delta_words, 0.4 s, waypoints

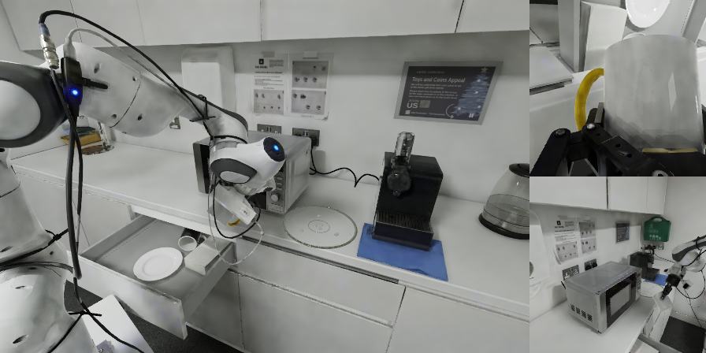R -134 455 758, -46 75 47, -78 -60 20, 81. Camera 580, 0 42 91, 100 1 0

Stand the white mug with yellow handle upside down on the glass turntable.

R right 67 up 7 near 9 tipaway 10 cw 1 tipright 6 close 40
